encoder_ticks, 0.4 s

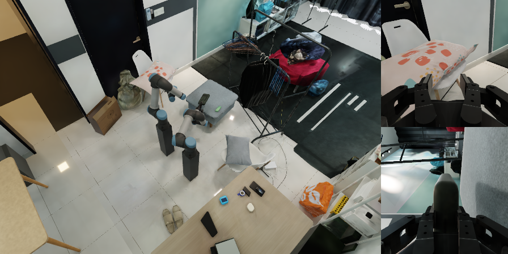R joints -148 4 58 -243 -98 90, 672 280 489, 92 40 1, 1 1 -100, 25. L joints -172 -75 130 -32 38 -189, 389 633 700, 46 85 -25, 85 -50 -17, 43. Camera -817 -1176 2728, 39 45 -80, 75 -66 0
359,2094,2709,-715,933,3073,25,87,1195,3526,1688,2481,-99,43

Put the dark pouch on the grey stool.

438,2156,2652,-708,895,3072,0,87,1195,3526,1688,2481,-99,43
